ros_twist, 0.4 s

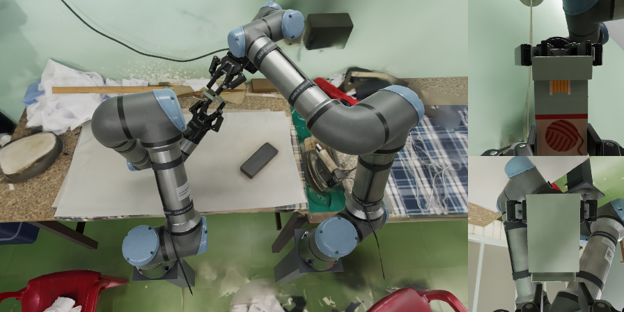R 449 65 423, -63 64 -44, -71 -70 0, 38. L 466 57 343, 62 -63 47, -72 -69 1, 48. Camera -186 36 1078, 50 -3 -87, -4 -100 1

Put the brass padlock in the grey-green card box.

right_twist: {linear: {x: 0.003, y: 0.006, z: 0.052}, angular: {x: -0.05, y: -0.04, z: 0.00}}
right_gripper: {position: 0.032}
left_twist: {linear: {x: -0.030, y: 0.033, z: 0.002}, angular: {x: 0.62, y: 0.59, z: 0.00}}
left_gripper: {position: 0.007}
